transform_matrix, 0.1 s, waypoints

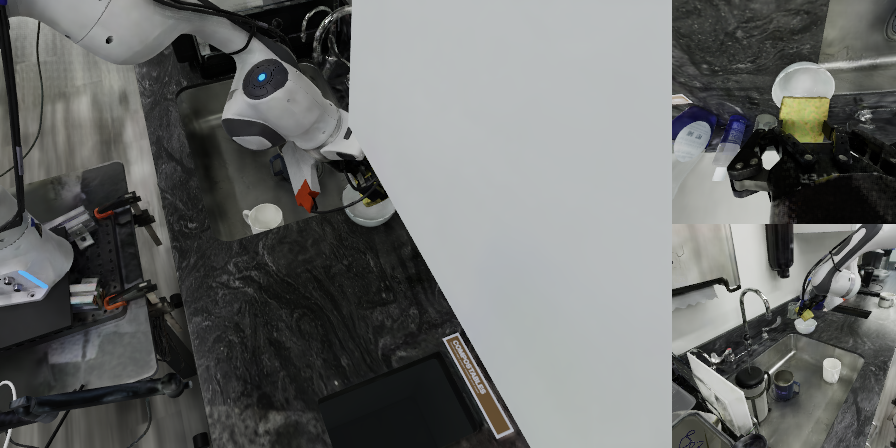R 709 -169 108, 55 -6 -83, 11 99 0, 68. Camera 423 -670 800, 20 52 -83, 93 -36 0
matrix: -0.825 0.111 0.555 0.709 0.092 0.994 -0.063 -0.169 -0.558 -0.001 -0.830 0.108; gripper: 0.068

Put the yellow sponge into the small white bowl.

matrix: -0.833 0.103 0.543 0.709 0.084 0.995 -0.060 -0.165 -0.546 -0.004 -0.838 0.084; gripper: 0.027
